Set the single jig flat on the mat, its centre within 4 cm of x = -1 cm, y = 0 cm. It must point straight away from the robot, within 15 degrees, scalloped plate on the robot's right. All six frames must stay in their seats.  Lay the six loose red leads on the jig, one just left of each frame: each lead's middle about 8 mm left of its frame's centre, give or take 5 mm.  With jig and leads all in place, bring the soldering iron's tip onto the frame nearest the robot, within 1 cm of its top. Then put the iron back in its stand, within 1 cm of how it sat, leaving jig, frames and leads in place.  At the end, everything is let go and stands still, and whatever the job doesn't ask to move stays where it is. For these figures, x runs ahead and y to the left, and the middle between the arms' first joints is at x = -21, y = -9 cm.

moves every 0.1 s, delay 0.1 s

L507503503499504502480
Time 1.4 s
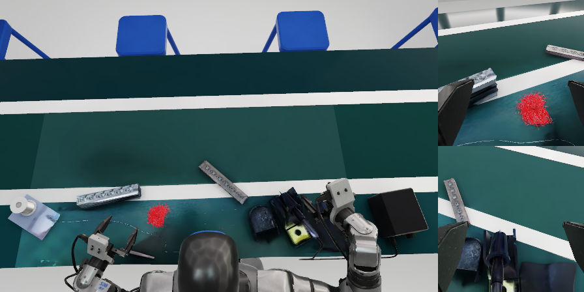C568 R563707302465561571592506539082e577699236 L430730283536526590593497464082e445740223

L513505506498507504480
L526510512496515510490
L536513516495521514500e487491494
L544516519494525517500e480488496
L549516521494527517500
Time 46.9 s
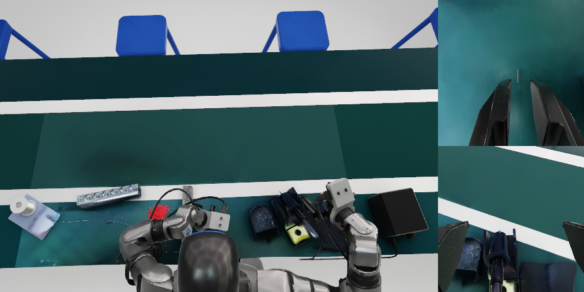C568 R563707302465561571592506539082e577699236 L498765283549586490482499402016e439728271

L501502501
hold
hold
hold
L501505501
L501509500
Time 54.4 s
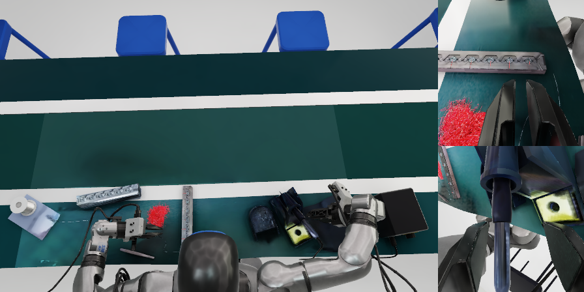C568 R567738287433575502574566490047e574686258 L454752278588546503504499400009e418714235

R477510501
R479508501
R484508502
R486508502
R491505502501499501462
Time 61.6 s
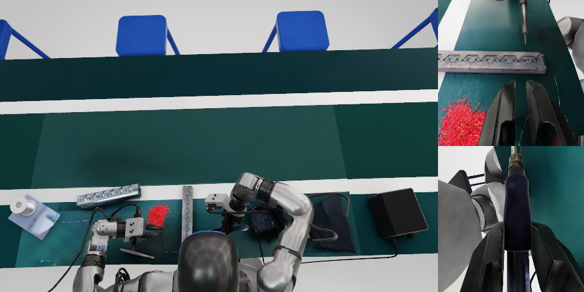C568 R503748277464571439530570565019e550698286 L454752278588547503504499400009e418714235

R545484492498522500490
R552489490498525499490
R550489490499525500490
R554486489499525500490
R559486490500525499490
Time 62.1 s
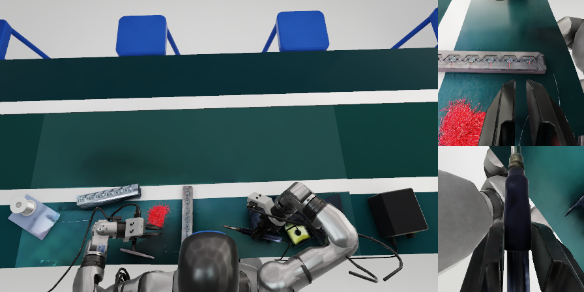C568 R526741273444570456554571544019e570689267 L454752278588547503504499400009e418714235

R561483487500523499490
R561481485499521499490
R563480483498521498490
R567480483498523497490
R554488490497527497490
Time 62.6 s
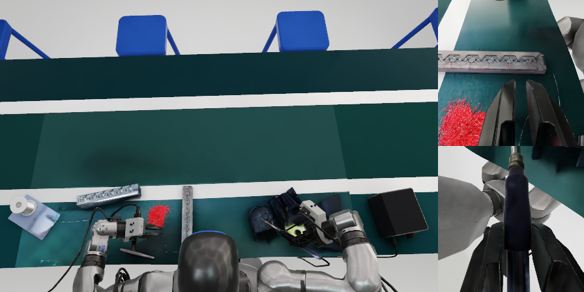C568 R553732268432570480567571520019e573676245 L454752278588547503504499400009e418714235

R539496497497529496490
R523500501497525497490
R515501502497521498490
R510502499497513499490
R507502497497507499490
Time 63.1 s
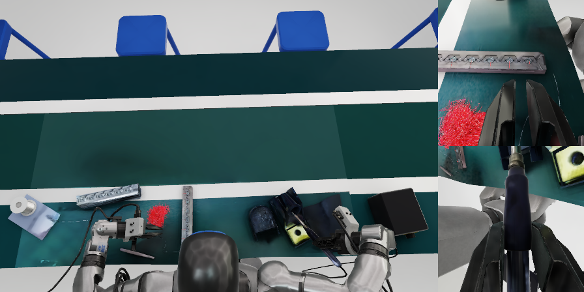C568 R565730268431572502572569497019e572674241 L454752278588547503504499400009e418714235

R500507505497503499490
R495513513497502498490
R491517522498502499490
R490518525499502499490
R490519527499503499490
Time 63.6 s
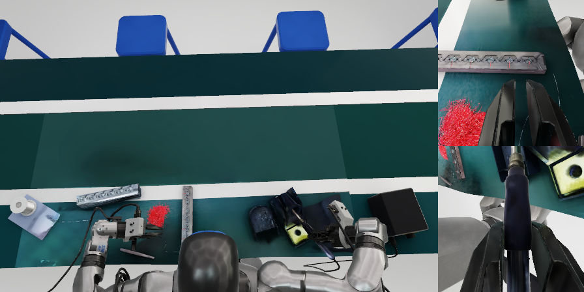C568 R563734274431573502572569493019e573677245 L454752278588547503504499400009e418714235

R490518527
R492514521
R495510516
R497507512
R498506511
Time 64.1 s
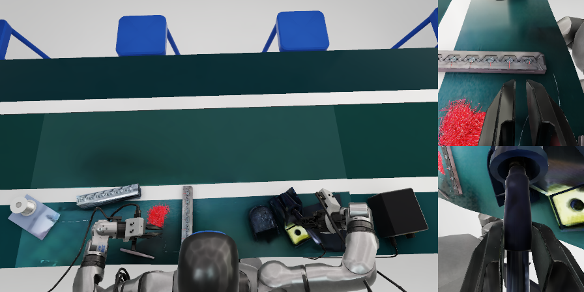C568 R558741283432573502573568492020e574683253 L454752278588547503504499400009e418714235

R498506510
R498506510
R499503506
R500502504
R500502503
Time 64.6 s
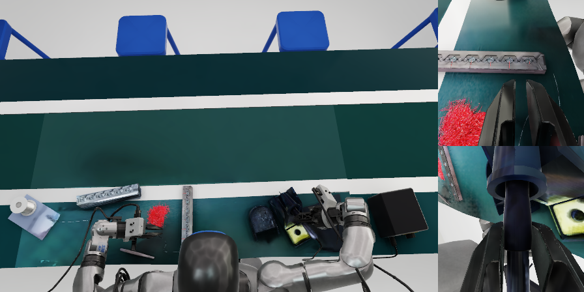C568 R557743286432573502573568490020e574685256 L454752278588547503504499400009e418714235

R501502503
R500501503
R500501503
R500502503
R500502503
R500501503
R501501503
R501502503
R501502503
R500501503
R501501502
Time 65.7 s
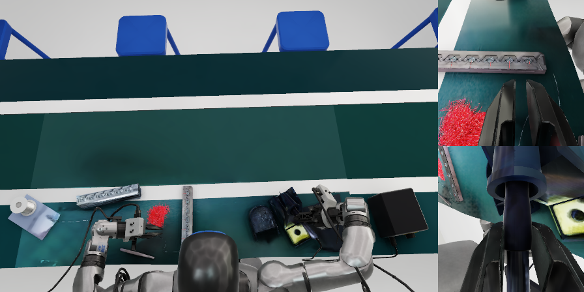C568 R557743287432573502572568489019e574685256 L454752278588547503504499400009e418714235

R501501502501499499522
R501501502501499499522
R501501500499500499514
R503501498
R502501498
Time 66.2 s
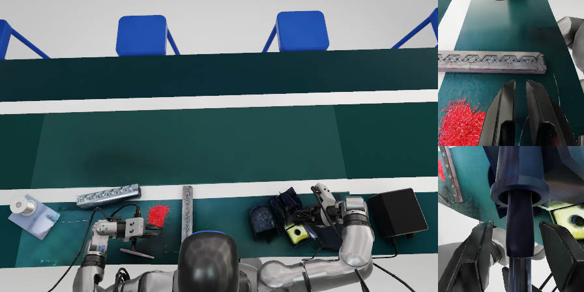C568 R557743288432573503572568492040e574686257 L454752278588547503504499400009e418714235

R502501499
hold
R506495499
R509489498
R516482498502498497500
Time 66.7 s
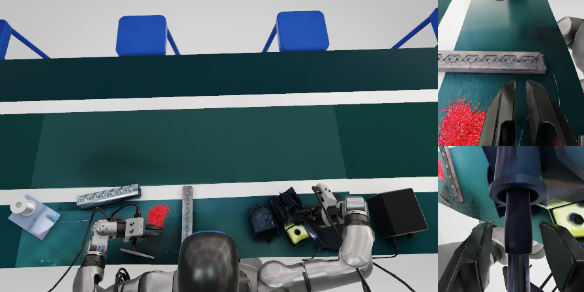C568 R558742288431573503572568491040e574685257 L454752278588547503504499400009e418714235

R521478498503497493500
R518480498503496493500
R514485498502496493500
R508492498500498496500
R504497498
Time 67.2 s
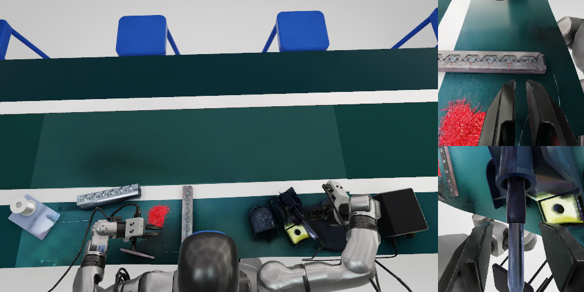C568 R564734287437578503578563497040e574682255 L454752278588547503504499400009e418714235

hold
hold
hold
hold
hold
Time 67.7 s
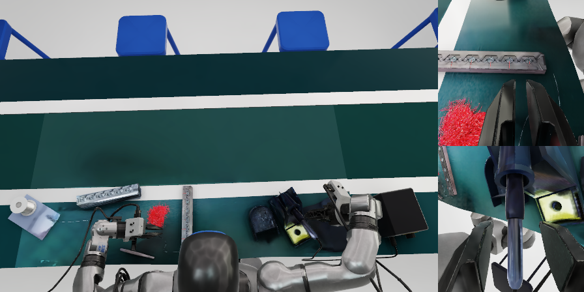C568 R565734287438578502578562497040e574682254 L454752278588547503504499400009e418714235

hold
hold
hold
hold
hold
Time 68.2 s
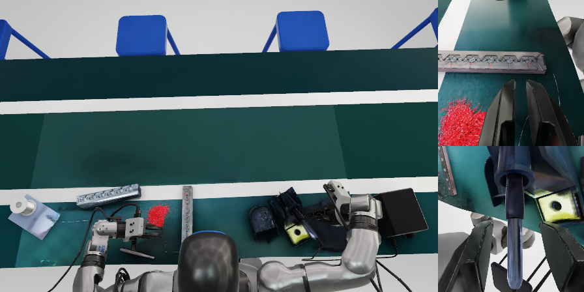C568 R565734287438578502578562497040e574682254 L454752278588547503504499400009e418714235

hold
hold
hold
hold
hold
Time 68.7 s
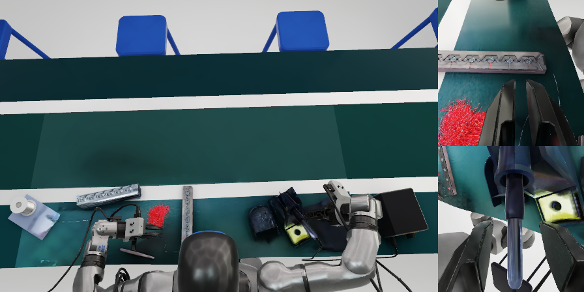C568 R565734287438578502578562497040e574682254 L454752278588547503504499400009e418714235

done
